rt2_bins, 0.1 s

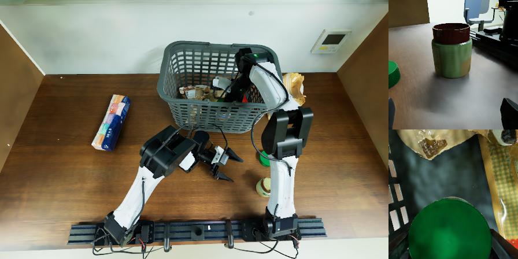R 464 -125 132, 5 35 -94, 95 -30 -6, 67. L 210 -155 42, -49 -87 -5, -87 49 2, 88. Camera -18 27 802, 48 -2 -88, -2 -100 2

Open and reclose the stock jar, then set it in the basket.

0 127 129 123 128 129 129 147 128 128 128 128 128 128 66
